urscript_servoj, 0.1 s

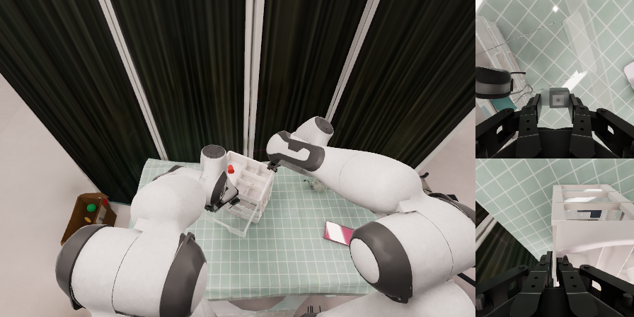R joints 8 2 4 -130 34 145 60, 561 -81 248, 22 37 -90, -88 48 -1, 5. L joints 21 -3 -36 -145 1 139 80, 433 146 162, -3 5 -100, -65 76 6, 34. Camera -45 71 1073, 62 -2 -79, -3 -100 0
servoj([0.1474, 0.0325, 0.0773, -2.2756, 0.5933, 2.5375, 1.0543]) # right
rq_move(240) # right
servoj([0.3749, -0.0607, -0.6274, -2.5275, 0.0108, 2.4337, 1.3939]) # left
rq_move(153) # left

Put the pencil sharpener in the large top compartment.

servoj([0.1477, 0.0341, 0.0763, -2.2821, 0.5848, 2.5412, 1.0784]) # right
rq_move(255) # right
servoj([0.3599, -0.2387, -0.6063, -2.4743, -0.1160, 2.2217, 1.5030]) # left
rq_move(254) # left
